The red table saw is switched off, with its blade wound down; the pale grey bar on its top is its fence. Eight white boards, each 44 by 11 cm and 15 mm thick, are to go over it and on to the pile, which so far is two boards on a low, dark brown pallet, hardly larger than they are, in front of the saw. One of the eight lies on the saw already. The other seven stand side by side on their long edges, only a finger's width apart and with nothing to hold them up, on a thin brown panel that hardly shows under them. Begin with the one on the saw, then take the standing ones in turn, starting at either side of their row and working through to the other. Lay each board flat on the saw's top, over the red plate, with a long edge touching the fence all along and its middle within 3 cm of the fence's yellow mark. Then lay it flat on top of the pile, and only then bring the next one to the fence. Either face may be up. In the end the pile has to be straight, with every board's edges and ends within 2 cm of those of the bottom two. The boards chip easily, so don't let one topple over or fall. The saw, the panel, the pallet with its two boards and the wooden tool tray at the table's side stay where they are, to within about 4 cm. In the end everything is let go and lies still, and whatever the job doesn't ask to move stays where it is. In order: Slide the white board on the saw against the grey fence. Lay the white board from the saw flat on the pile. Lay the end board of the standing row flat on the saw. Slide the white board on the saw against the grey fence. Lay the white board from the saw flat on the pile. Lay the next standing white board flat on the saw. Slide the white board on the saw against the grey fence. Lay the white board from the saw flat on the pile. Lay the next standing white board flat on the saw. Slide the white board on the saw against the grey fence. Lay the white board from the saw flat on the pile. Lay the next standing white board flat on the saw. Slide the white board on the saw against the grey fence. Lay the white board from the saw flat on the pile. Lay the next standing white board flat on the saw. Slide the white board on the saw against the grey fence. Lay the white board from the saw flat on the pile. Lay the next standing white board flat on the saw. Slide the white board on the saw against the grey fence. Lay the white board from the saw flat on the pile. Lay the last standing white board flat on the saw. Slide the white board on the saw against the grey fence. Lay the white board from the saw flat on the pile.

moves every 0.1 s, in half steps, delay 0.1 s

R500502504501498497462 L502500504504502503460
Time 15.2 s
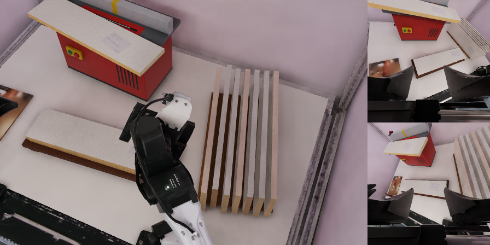C555 R484692383499533594592538487082 L387700412566531569575477438083

R502502508503498492462 L505502506507502505460
R505506520507494481472 L512502516515504513460
R506506531510492471500 L518502524522506518460
R508504545517488461500 L529498537532510525460
R507496552522484454500 L534494543541512529477
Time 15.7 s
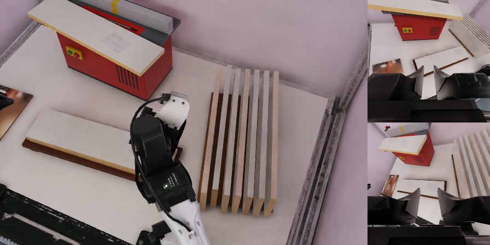C555 R484695386500533594595528490045 L388702414565533569575487435000

R508494558527480449500 L536490547548514530500
R506490559528478447500 L537486549550516531500
R504486560529476446500 L537480549552516530500
R501480562529476446500 L537476549554516529500
R501480562531476445500 L537474549554516529500
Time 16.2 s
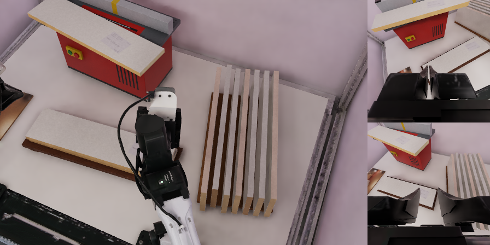C555 R487699393499525597600503500045 L394705421565532569569515429000

R502480559531476445500 L534474548556514529500
R503478556531478445500 L534470548555514527500
R504472554534478446500 L534470548555516527500
R502470555534478446500 L534470548555514527500
R502472555536478445500 L534470548555514527500
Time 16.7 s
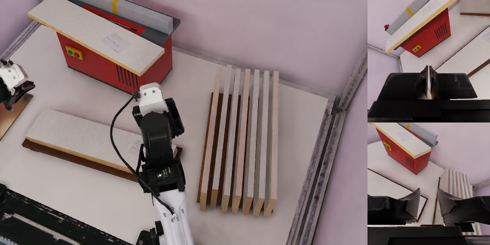C555 R488701404493515599594469511045 L401706429565527571553550432000

R502474555535478443500 L536472547554516529500
R501472553535476443500 L537470549554516529500
R501470553535476443500 L539470548553518528500
R500468551535476443500 L539470548555518527500
R498470552535476443500 L540470547555518527500
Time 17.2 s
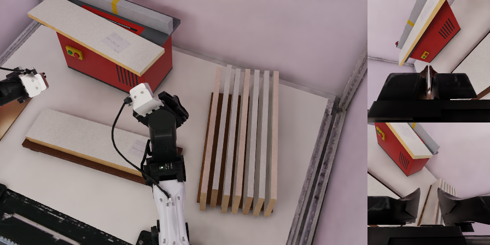C555 R490703413485508599578440517045 L407707437566525571533575443000

R497472550535476443500 L541468549555518527500
R498472552535476443500 L544464550555520527500
R499472549537476442500 L545462552554520525500
R498472552537476442500 L550462558555520527500
R499468549539476442500 L556460562554520525500
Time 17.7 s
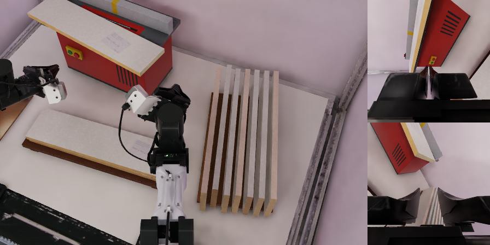C555 R491707424475507596553418520045 L414711447568524569508592461000

R498468552539476442500 L559454567552518521500
R497466555539476442500 L560438569552518515500
R499462563539478443500 L553420559546514503500
R498452565538478446500 L544414545538512495500
R499440554539482457500 L532420529530508492500
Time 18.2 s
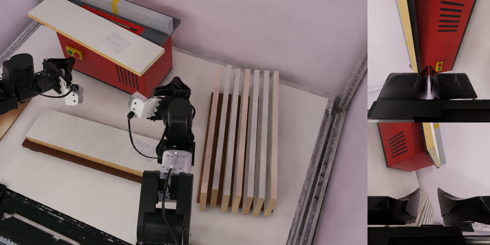C555 R492712435464508593524404517045 L422714458570524568489597477000

R497438546535486463500 L522428518523506491500
R498444538531488472500 L513438514517504490500
R500452538526490476500 L510444511514504489500
R503460534522492481500 L510446511513502489500
R502464528518494482500 L510448511513502489500
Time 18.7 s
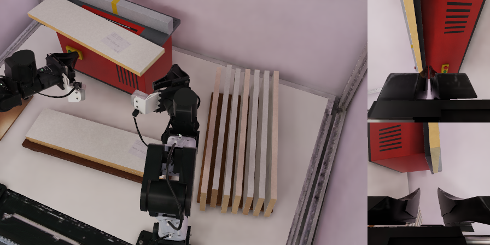C555 R492710442458504591508401509045 L424712459571521567488598482000

R501464520518496487500 L509450509513502489500
R502462519516496488500 L507454510511502490500
R503466521515496490500 L505468506507502492500
R505466524514498491500 L502484504
R505468524514498491500
